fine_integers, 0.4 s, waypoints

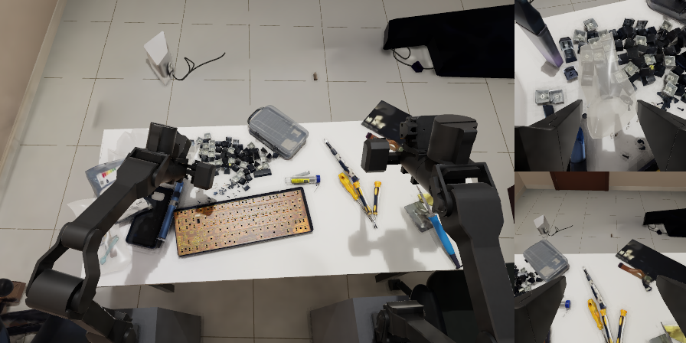R 351 -304 283, 78 1 -62, 1 -100 -1, 86. L 408 157 74, 45 -29 -85, -36 -92 12, 49. Camera 13 4 900, 41 -2 -91, -4 -100 1
35109,-30380,28287,-28171,-2,-13611,8600,40794,15717,7399,27873,-4776,7458,4887

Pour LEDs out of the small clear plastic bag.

35111,-30380,28302,-28157,-8,-13623,8600,41536,16407,6877,29804,1133,5853,4519
